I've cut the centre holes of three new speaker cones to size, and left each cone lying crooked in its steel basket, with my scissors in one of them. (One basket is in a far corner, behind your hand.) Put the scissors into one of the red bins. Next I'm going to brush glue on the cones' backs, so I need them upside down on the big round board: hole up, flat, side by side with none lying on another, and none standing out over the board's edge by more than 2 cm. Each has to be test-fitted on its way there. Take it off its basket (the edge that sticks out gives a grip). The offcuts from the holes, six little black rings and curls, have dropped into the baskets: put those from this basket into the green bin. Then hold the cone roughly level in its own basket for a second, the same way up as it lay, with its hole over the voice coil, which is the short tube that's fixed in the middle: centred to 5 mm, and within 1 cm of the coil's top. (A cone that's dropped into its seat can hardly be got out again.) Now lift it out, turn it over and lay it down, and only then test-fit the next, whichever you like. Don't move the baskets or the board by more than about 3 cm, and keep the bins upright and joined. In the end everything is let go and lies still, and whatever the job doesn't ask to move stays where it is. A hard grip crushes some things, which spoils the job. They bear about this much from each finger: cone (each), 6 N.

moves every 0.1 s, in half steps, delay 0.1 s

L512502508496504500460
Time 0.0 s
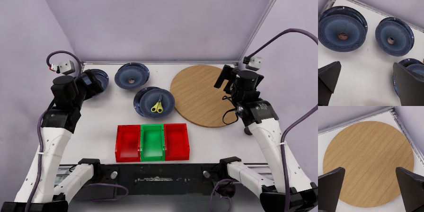C560 R580636362525533591595509470087 L424640358484534593593474525087

L523504519493508499460
L545508535487516499464
L564498545484522498491
L578494552483526496494
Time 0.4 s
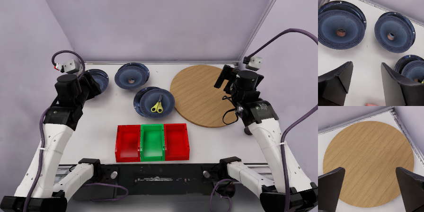C560 R580636362525533591595509470087 L428643362489541590594476523042

L585496549483526496500
L582496541483524496500
L583496537485524495500
L585502536483524496500
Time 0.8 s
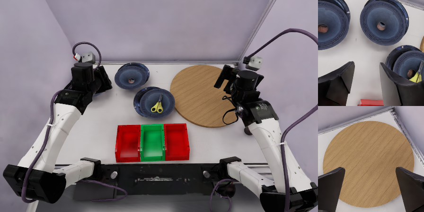C560 R580636362525533591595509470087 L442647370501553585597479512041

L586508534481524497500
L589512530481524497500
L590514528481524497500
L590518523481522497500
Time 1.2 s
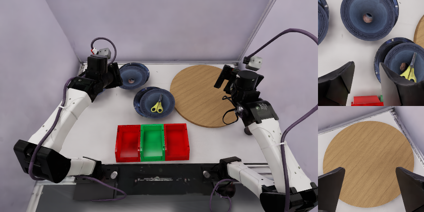C560 R580636362525533591595509470087 L453652375509562578598480504041

L591520520482522499500
L591522516482522499500
L583520513484520498500
L582522509484518498500
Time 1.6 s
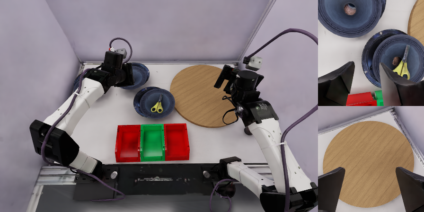C560 R580636362525533591595509470087 L466659378516570569598481496041

L583524506484518498500
L573518504486516497500
L576522501485518500500
L577526498485516500500
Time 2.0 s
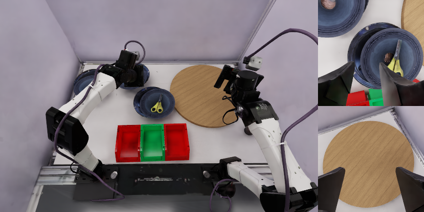C560 R580636362525533591595509470087 L477665379521577561598482489041

L562514498488514498500
L562520493488514498500
L560522492487514499500
L565520495488514498500
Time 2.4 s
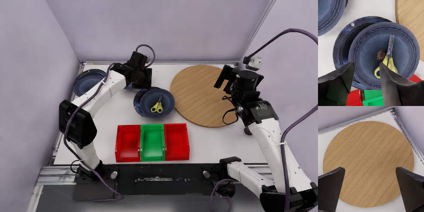C560 R580636362525533591595509470087 L485671378523581554597483484041

L568522491488514498500
L549516488491510499500
L539508490493508499500
L534500494495506498500
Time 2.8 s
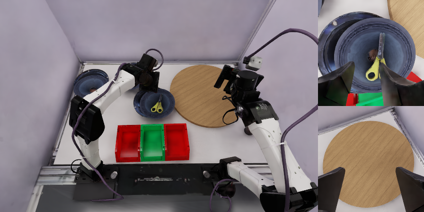C560 R580636362525533591595509470087 L493676377525585547596483479041

L535498496495506498500
L534502494495506498500
L530502494495506498500
L527502493495504498500
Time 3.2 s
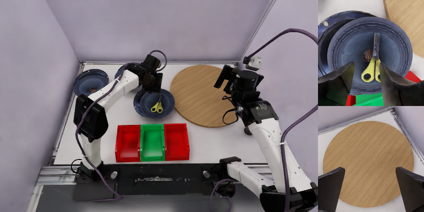C560 R580636362525533591595509470087 L496678376525586545596484477041

L524496496
L524494496497504497500
L524496494497504497500
L520494496
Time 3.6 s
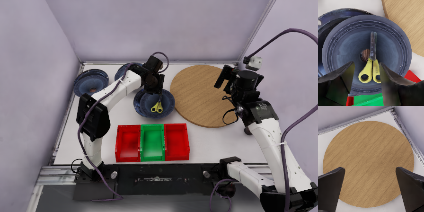C560 R580636362525533591595509470087 L498680376525587543596484477041

L518492497
L514490498
L514488498
L513488499
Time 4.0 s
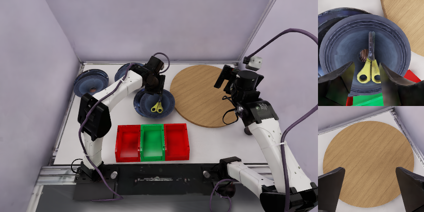C560 R580636362525533591595509470087 L499680375525587542596484476041

L513488499
L513488499
L508494499
L504498498
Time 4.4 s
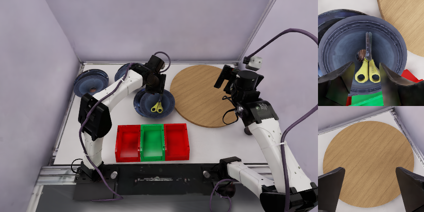C560 R580636362525533591595509470087 L501679376527586542595482476041

hold
hold
hold
hold
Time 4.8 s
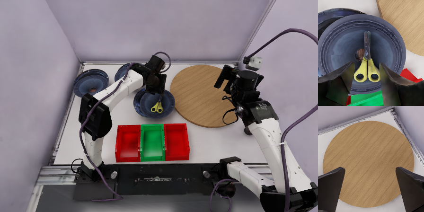C560 R580636362525533591595509470087 L501679375527587542595482476041

hold
L503514503
L506528504503502501500
L509544505
L510560502
L509568501
L507564501
